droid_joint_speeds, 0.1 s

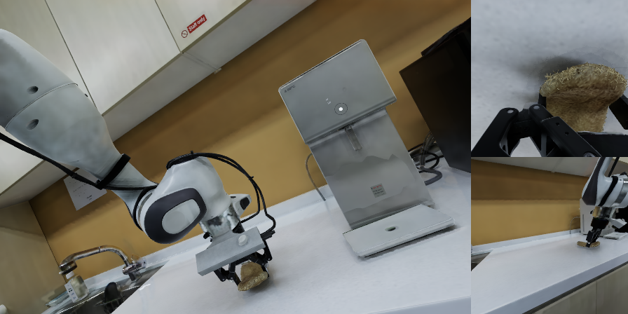R joints 23 11 -20 -141 46 166 -58, 538 1 16, 29 12 -95, -33 94 2, 65. Camera 43 -295 283, 93 37 3, 34 -83 -44

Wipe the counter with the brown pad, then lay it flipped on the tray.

[0.16, 0.01, 0.04, 0.02, -0.09, -0.02, 0.21, 0.70]
